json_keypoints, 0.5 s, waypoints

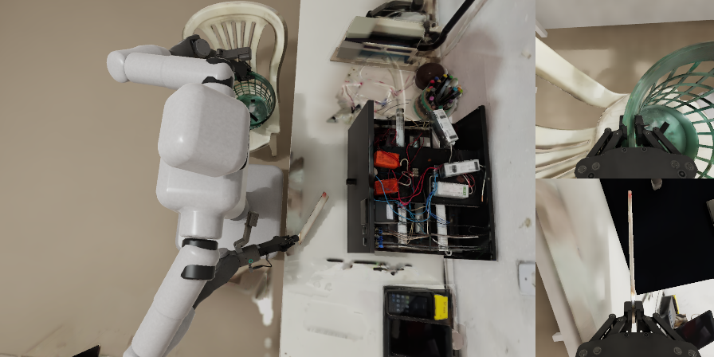R 252 -156 56, 91 36 -20, 32 -29 90, 4. L 53 502 -69, 73 6 -68, 0 -100 -8, 10. Camera 160 -211 1193, -1 22 -98, 100 6 0
{"right": {"points": [142.6, -199.9, 80.1, 247.9, -152.8, 44.9, 255.6, -159.8, 66.9]}, "left": {"points": [-34.9, 495.0, 12.7, 52.9, 486.9, -70.1, 52.9, 516.6, -67.7]}}

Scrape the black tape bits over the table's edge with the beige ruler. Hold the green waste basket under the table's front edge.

{"right": {"points": [79.4, -278.9, 29.2, 198.9, -278.2, 14.9, 199.7, -279.3, 34.9]}, "left": {"points": [-46.7, 504.3, -0.4, 41.0, 501.4, -82.9, 41.0, 521.3, -81.2]}}
